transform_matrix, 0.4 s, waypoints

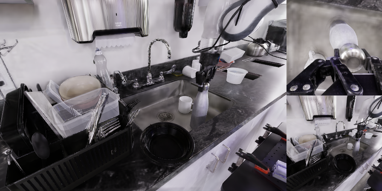R 430 134 110, -2 1 -100, -13 99 1, 41. Camera 101 666 405, 73 -46 -50, -54 -84 -3
matrix: -0.991 -0.132 -0.019 0.430 -0.132 0.991 0.011 0.134 0.017 0.013 -1.000 0.110; gripper: 0.041

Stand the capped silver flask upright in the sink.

matrix: -0.996 -0.094 0.000 0.432 -0.094 0.996 0.005 0.133 0.000 0.005 -1.000 0.103; gripper: 0.001
